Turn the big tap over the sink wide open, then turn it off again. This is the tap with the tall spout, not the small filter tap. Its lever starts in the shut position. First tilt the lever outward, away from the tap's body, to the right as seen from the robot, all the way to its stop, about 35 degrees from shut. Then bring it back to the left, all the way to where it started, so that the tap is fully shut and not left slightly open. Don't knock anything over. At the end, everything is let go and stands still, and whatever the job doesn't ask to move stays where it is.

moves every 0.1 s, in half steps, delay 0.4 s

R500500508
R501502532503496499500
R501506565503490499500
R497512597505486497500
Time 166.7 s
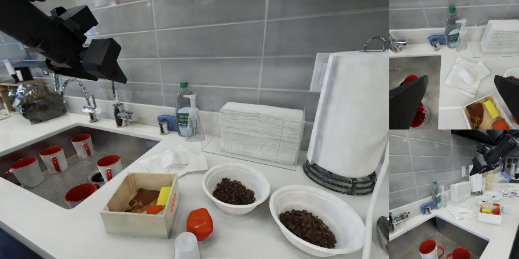C525 R451519353535564568588502453087

R489520622505482497500
R479534642508480496500
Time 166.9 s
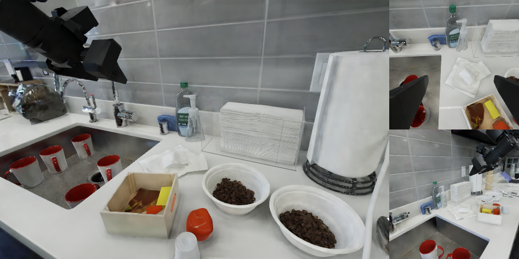C525 R451520355534564569589502454086

R467546655508478496500
R452560661508478496500
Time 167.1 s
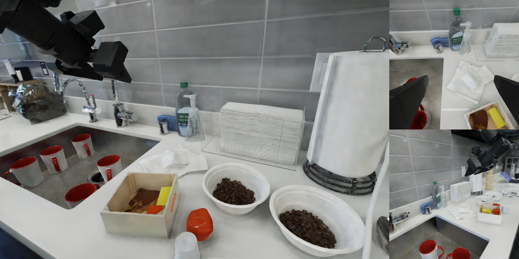C525 R451521364531563571591502458086

R437570658509478497500
R424582650509476497500
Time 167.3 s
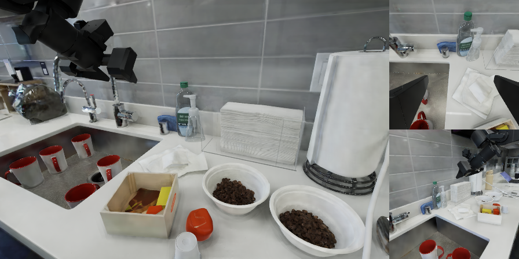C525 R449525378527562574593502464086

R418592636507476498500
R413590618509480499500
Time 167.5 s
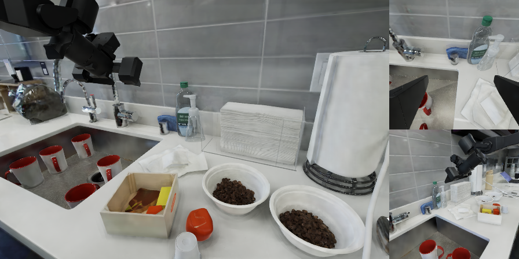C525 R445532394521560577596502472086

R416586596507482498500
R425572573507484498500
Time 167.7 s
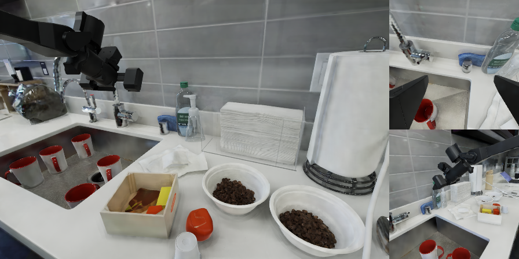C525 R437541409516557581598502480086

R442554551504488499500
R466534529504494499500
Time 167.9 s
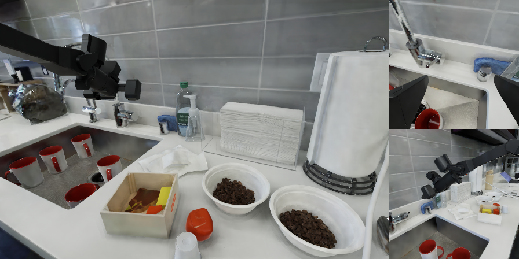C525 R429551421510555583599501488086

R486510512
R497500503
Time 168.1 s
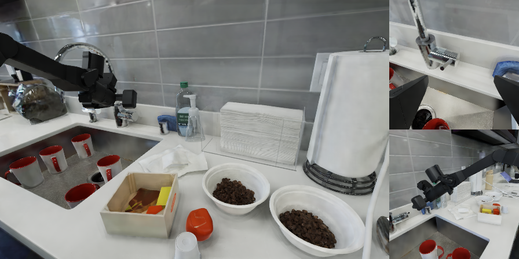C525 R421559429505554584600501493086

hold
hold
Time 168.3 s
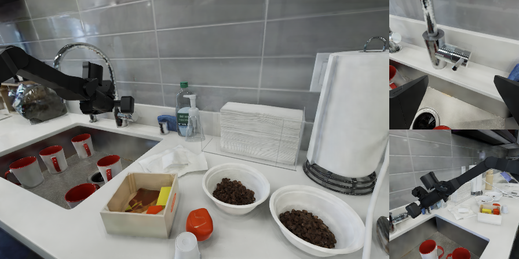C525 R416564432503553585600501496086

hold
R501504511500500500460
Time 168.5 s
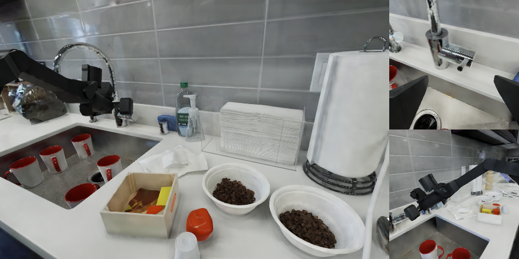C525 R416564432503552585600501496086

R502508521500500500460
R504510526500500500460
R504510526500500500474
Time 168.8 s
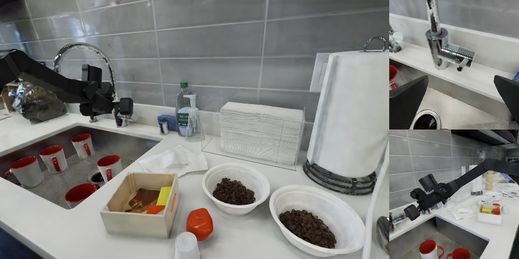C525 R416564432503552585600501496086

R504510528
R500510527
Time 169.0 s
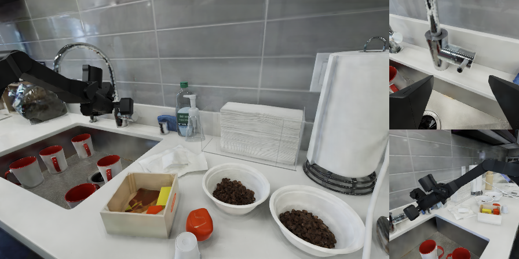C525 R416565434503552585600501496050

R506510523
R511510518
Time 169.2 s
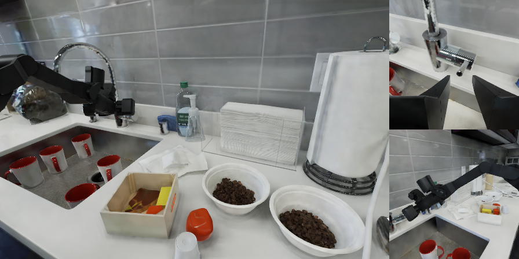C525 R417566437503552585600501496027

R520506510
R524506503
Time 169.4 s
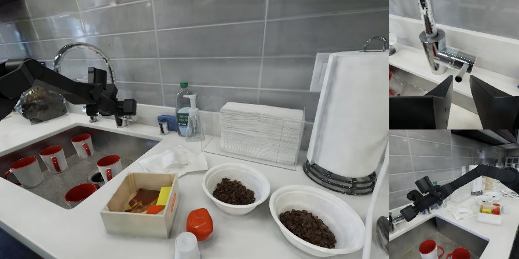C525 R417567440503552585600501496023

R529506503
R529506503
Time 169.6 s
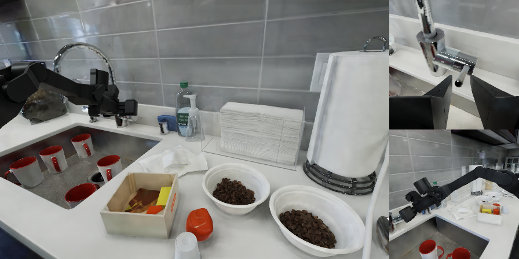C525 R418568442503552585600501496023

R518504503
R515504505
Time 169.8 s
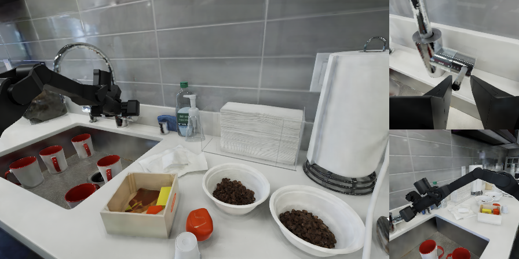C525 R420569442502552585600501497023

R519506506
R517506505
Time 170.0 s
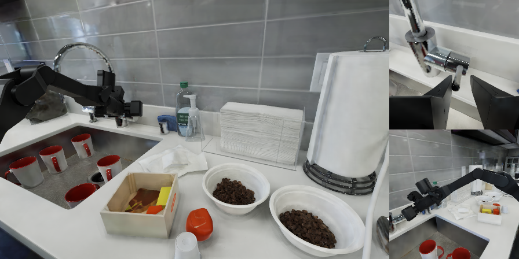C525 R423570442503552585600501496023

R517506505
R517506507
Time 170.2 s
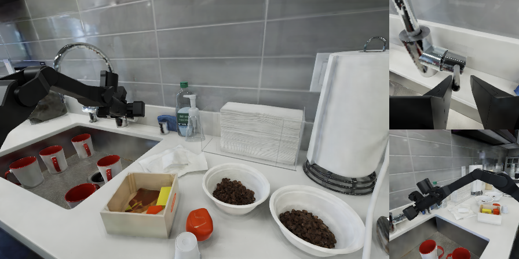C525 R424570443502552585600501496023

R515506507
R513504504
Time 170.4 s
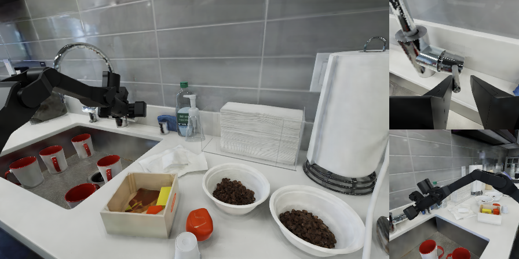C525 R426571443502552585600501496023

R512502502
R514500502
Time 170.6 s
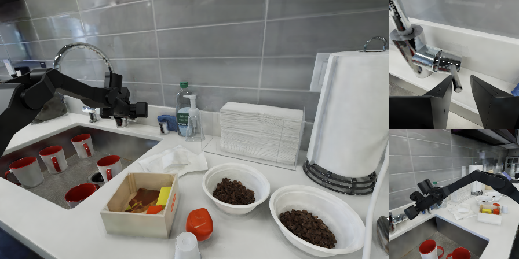C525 R427572444502552585600501496023

R515500500
R513502500
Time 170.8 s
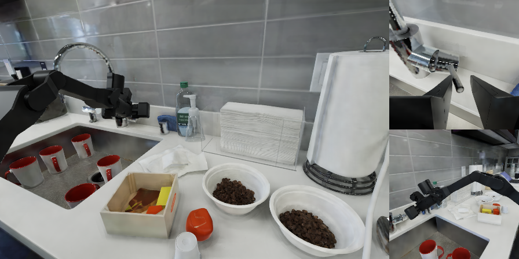C525 R428572444502552585600501497023

R515498500
R515502500
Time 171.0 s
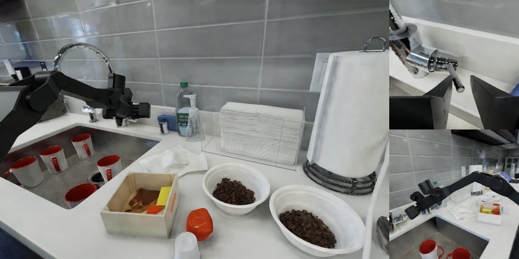C525 R429572444502552585600502497024

R513500500
R513498500
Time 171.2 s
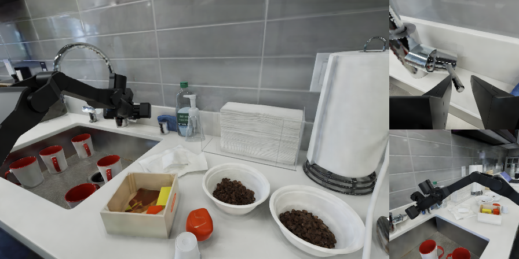C525 R429572444501552585600502498025

R509500499
R506498500
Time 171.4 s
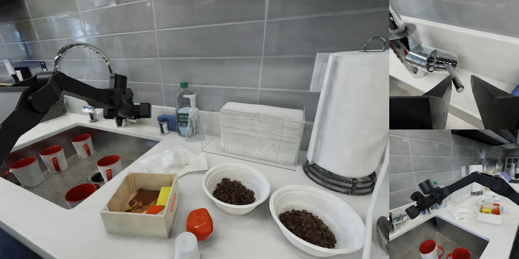C525 R429572444500552585600502499025

R504500499
R502500501
